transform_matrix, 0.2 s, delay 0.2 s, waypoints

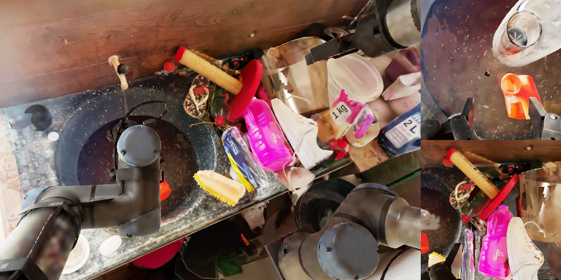R 371 -361 575, 45 -2 -89, -1 -100 2, 88. L 399 39 201, 22 -4 -97, 0 -100 4, 62. Camera 105 131 982, 35 -37 -86, -42 -88 21
right matrix: 0.892 -0.009 0.451 0.371 0.000 -1.000 -0.019 -0.361 0.451 0.017 -0.892 0.575; gripper: 0.088
left matrix: 0.975 0.004 0.221 0.399 0.013 -0.999 -0.039 0.039 0.221 0.041 -0.974 0.201; gripper: 0.062

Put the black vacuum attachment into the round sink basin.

left matrix: 0.976 0.006 0.220 0.400 0.015 -0.999 -0.038 0.056 0.219 0.040 -0.975 0.219
